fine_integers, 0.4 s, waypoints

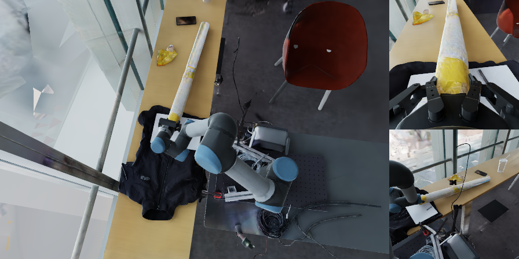R 602 -241 77, -8 -76 -65, -99 10 0, 54. Camera 379 297 1513, 6 -33 -94, -99 -17 0
60167,-24101,7664,16040,-17745,7401,5435

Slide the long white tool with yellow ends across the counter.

60205,-37972,7478,16044,-17735,7393,1463
